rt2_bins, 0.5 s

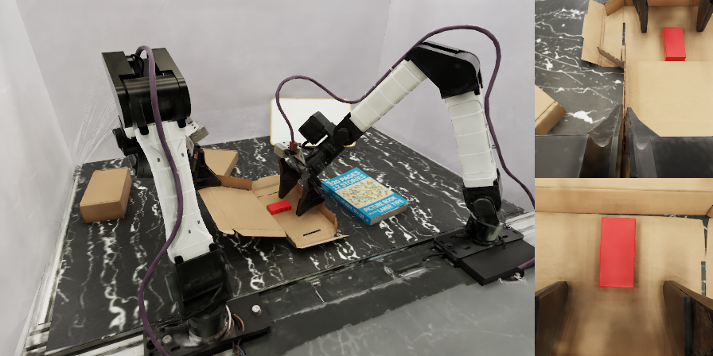R 288 28 21, -9 82 -57, 99 11 0, 87. L 347 203 92, 10 -96 -27, -99 -11 1, 1. Camera -352 336 506, 80 -31 -51, -36 -93 0

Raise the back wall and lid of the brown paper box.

0 128 129 128 128 128 128 0 128 128 128 127 129 128 255
